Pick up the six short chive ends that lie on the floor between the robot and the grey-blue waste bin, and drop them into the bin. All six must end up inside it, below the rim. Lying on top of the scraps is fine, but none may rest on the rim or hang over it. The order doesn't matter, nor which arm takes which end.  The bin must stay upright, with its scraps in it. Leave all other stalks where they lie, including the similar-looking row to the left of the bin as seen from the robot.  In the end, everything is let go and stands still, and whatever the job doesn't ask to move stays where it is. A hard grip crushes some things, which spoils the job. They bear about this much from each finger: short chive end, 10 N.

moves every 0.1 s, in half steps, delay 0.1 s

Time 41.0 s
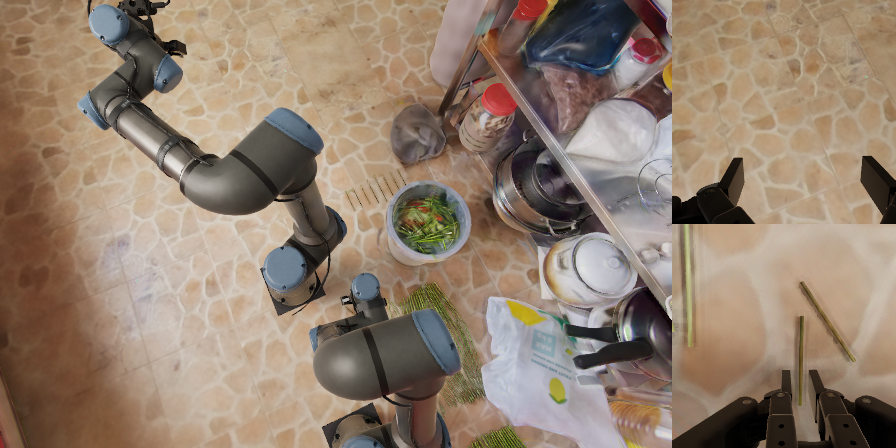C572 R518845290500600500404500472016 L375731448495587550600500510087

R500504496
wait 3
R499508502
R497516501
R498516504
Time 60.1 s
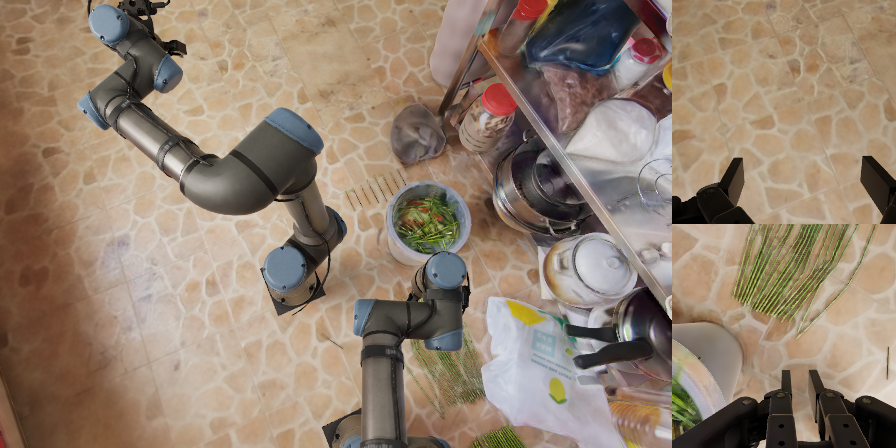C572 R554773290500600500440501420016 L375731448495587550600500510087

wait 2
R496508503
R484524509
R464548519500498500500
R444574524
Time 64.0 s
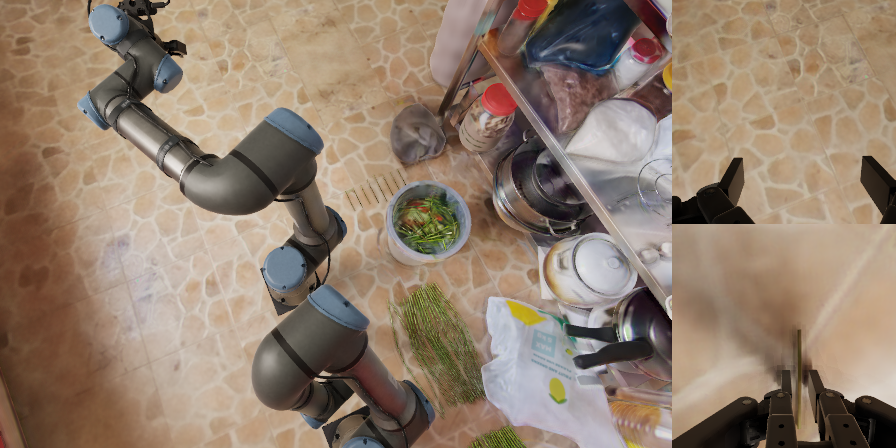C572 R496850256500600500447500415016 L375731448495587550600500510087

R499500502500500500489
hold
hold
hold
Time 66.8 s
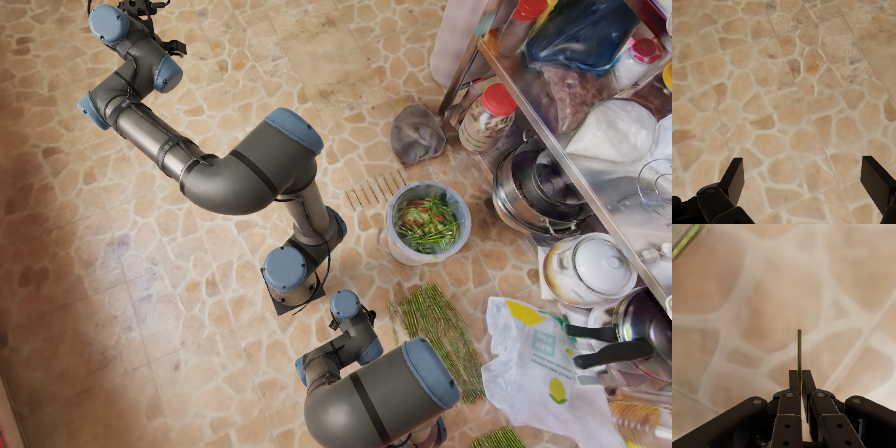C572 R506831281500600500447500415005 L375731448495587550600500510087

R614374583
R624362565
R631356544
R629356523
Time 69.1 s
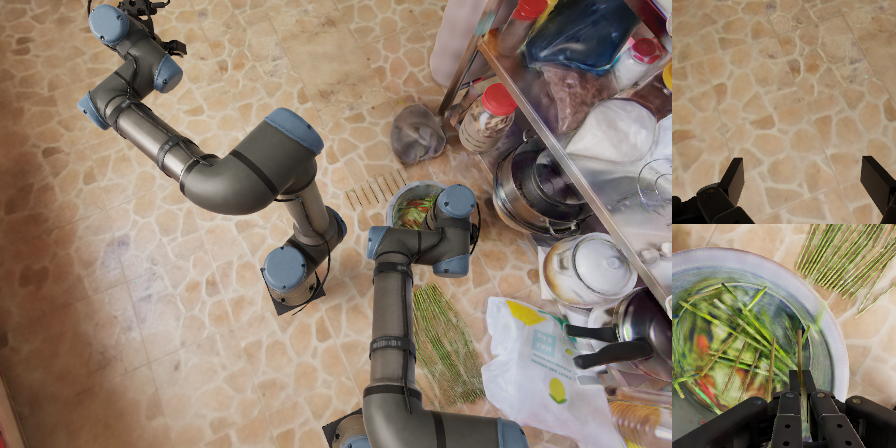C572 R563775331500600500447500415005 L375731448495587550600500510087

R539538624
R533536593
R521526557
R512512525
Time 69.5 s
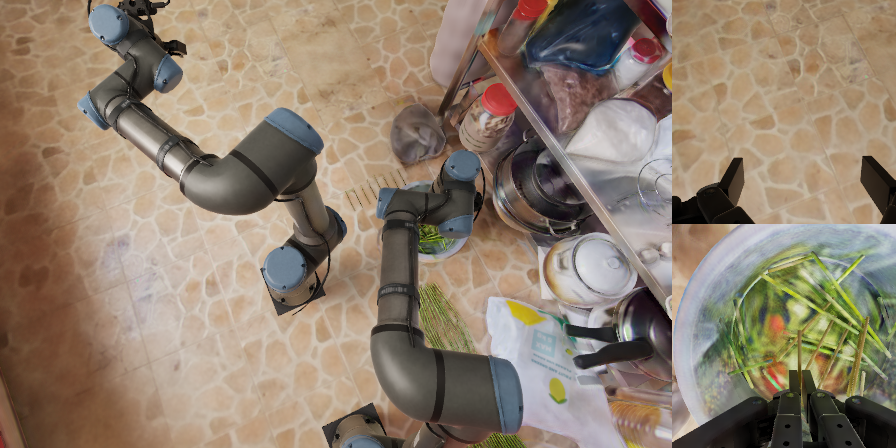C572 R571782353500600500447500415005 L375731448495587550600500510087

R503504506
hold
hold
hold
R500500500500500500540
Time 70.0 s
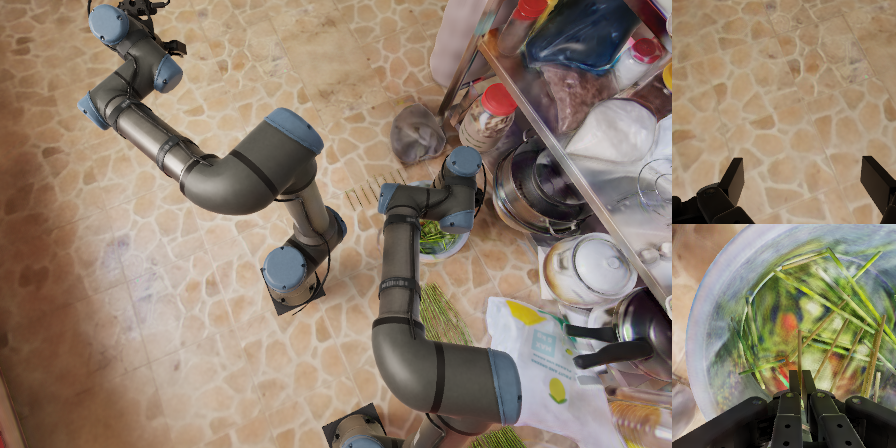C572 R571782354500600500447500415005 L375731448495587550600500510087

R500496500500500500540
R500496500500500500540
R500496500500500500529
R500496500500500500517
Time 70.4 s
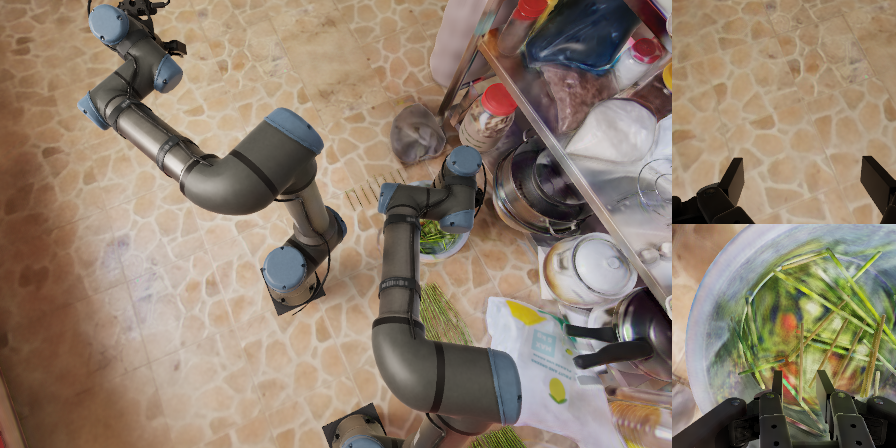C572 R571782354500600500447500415040 L375731448495587550600500510087

R500498500500500500505
hold
hold
hold
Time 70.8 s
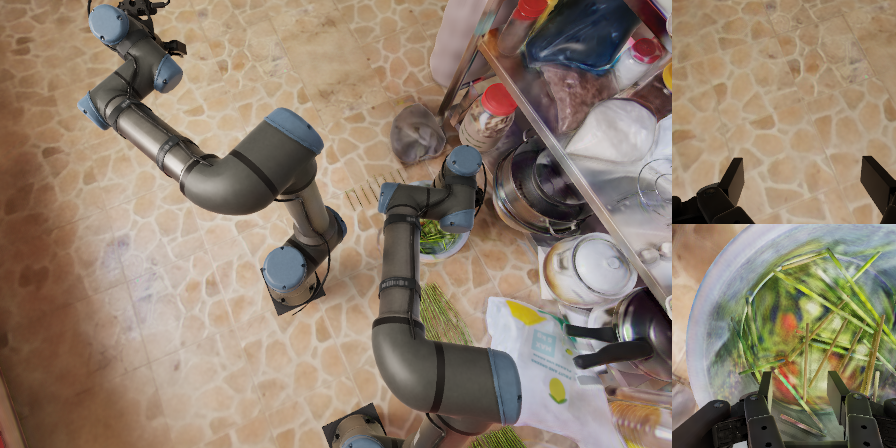C572 R571781354500600500447500415045 L375731448495587550600500510087

hold
R486486483
R452454442
R410418385
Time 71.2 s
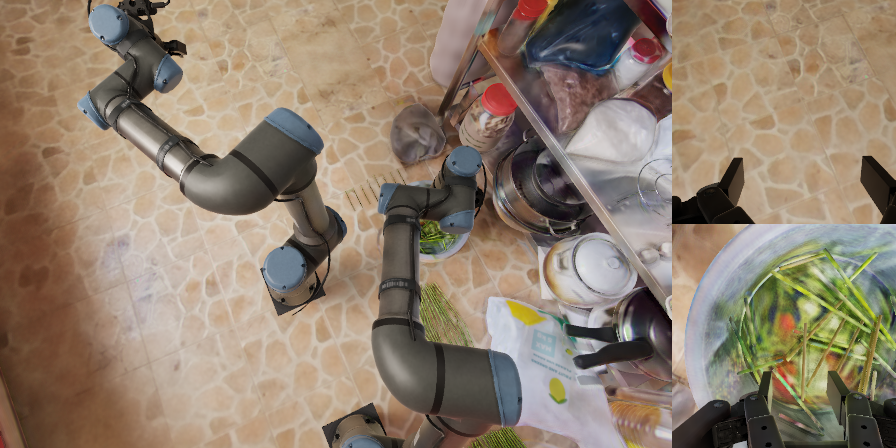C572 R570780352500600500447500415045 L375731448495587550600500510087

R386404333
R389416311
R410442323
R442470377
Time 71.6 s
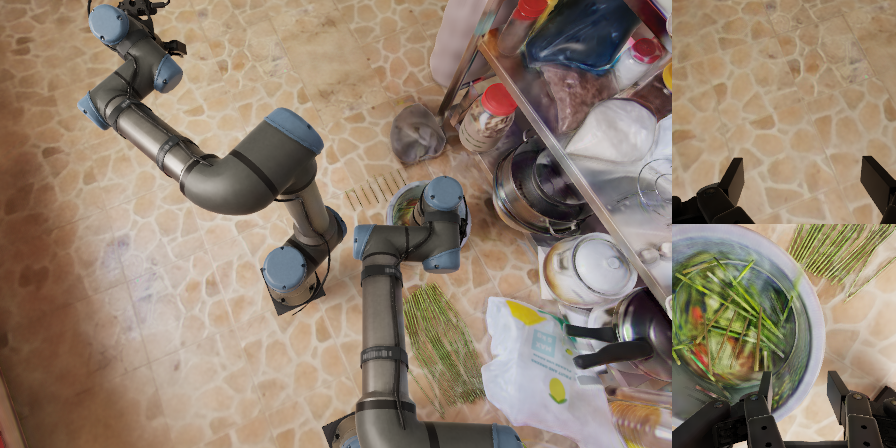C572 R551765324500600500447500415045 L375731448495587550600500510087

R474490440
R493500485
hold
hold
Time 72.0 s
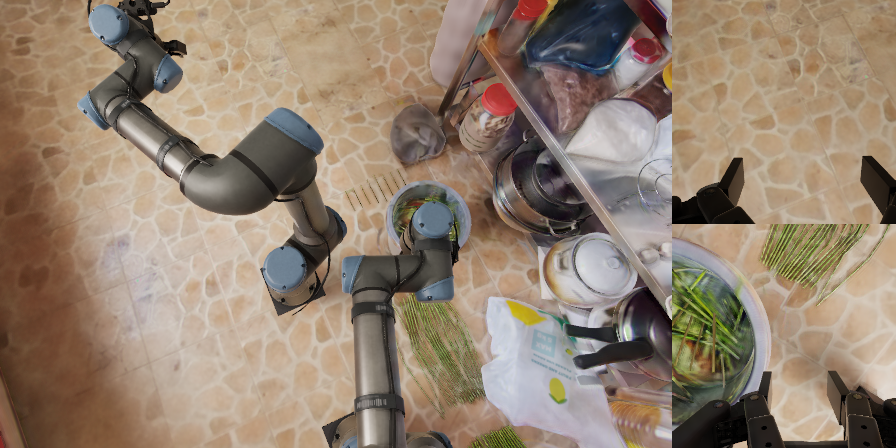C572 R546762312500600500447500415045 L375731448495587550600500510087

hold
hold
hold
hold
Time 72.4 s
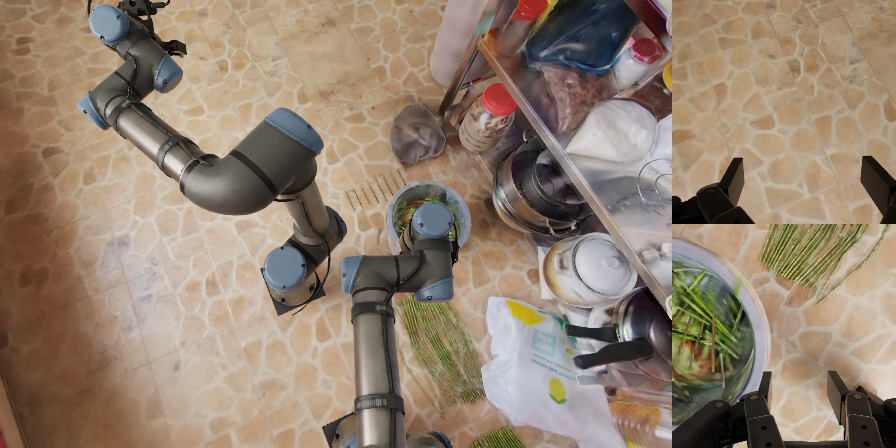C572 R546762312500600500447500415045 L375731448495587550600500510087

hold
hold
hold
hold
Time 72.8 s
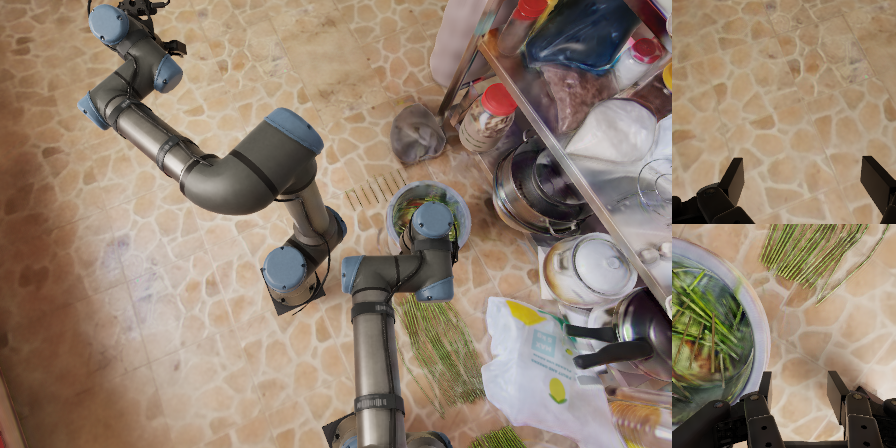C572 R546762312500600500447500415045 L375731448495587550600500510087

hold
hold
hold
hold
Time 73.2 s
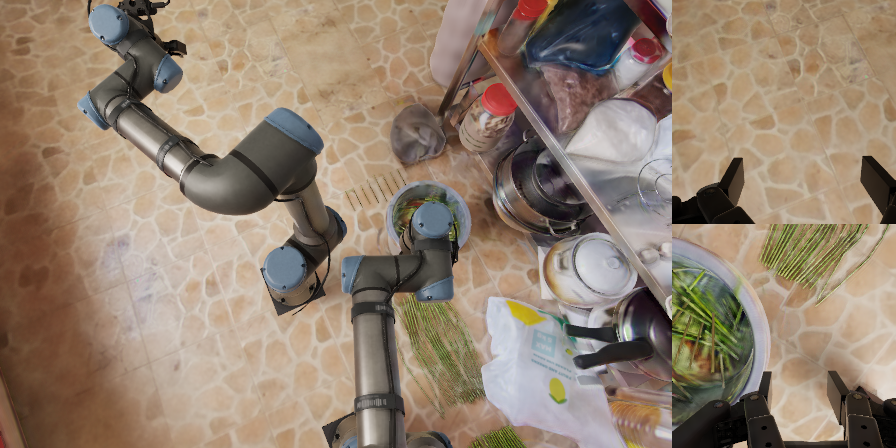C572 R546762312500600500447500415045 L375731448495587550600500510087

done
